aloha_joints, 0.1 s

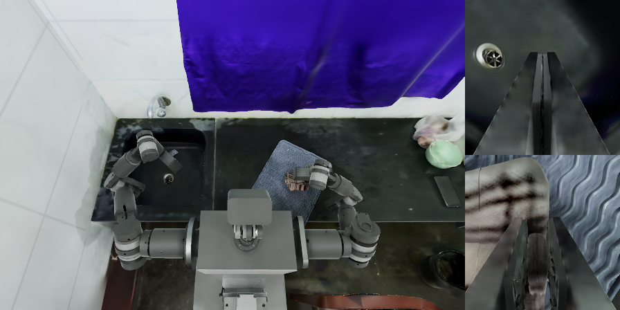R joints 147 -76 42 116 54 -133 -105, 340 -322 46, 19 -9 -98, -5 -100 8, 8. L joints -142 -66 131 -118 -66 121 -26, 380 324 117, 7 -14 -99, -68 -73 6, 0. Camera -122 36 1208, 46 1 -89, 0 -100 -1
[-2.473, -1.146, 2.280, -2.052, -1.150, 2.112, -0.452, 0.00, 2.572, -1.331, 0.726, 2.021, 0.942, -2.315, -1.836, 0.10]

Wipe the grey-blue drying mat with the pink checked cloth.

[-2.487, -1.166, 2.296, -2.050, -1.150, 2.111, -0.432, 0.00, 2.576, -1.357, 0.722, 2.022, 0.973, -2.342, -1.805, 0.00]
